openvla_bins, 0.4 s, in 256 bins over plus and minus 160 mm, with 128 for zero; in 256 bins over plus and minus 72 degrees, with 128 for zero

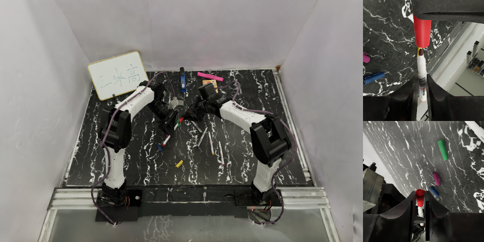R 18 -25 991, -57 7 82, 64 67 38, 13. L -42 59 954, 62 67 40, 58 -5 -81, 9. Camera 954, -3 -51 -86

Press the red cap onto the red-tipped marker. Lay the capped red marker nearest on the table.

122 138 123 128 129 129 0 127 128 128 128 128 128 0
